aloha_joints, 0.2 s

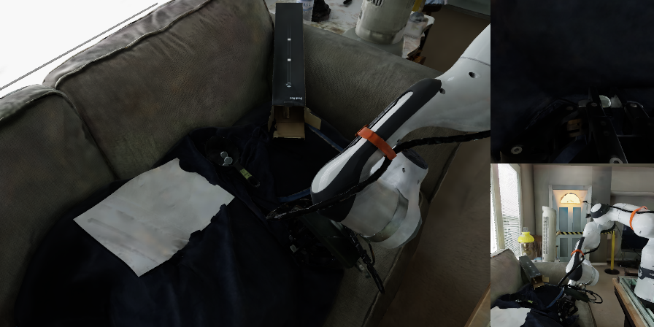R joints -60 71 40 -140 17 206 25, 443 1 43, 34 37 -87, 93 3 37, 17. Camera 213 398 818, 46 -48 -74, -72 -69 0
[-1.044, 1.232, 0.691, -2.447, 0.298, 3.590, 0.430, 0.20]

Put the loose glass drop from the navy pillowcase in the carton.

[-1.070, 1.180, 0.706, -2.498, 0.305, 3.566, 0.431, 0.00]
